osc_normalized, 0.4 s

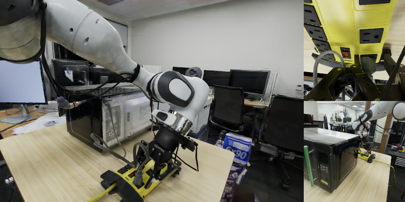R 506 -315 54, -53 21 -82, -13 -98 -17, 45. Camera 226 -532 380, 79 57 -24, 59 -80 5

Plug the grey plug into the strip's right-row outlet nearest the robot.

[-0.002, -0.002, 0.000, 0.000, 0.000, 0.000, -0.02]
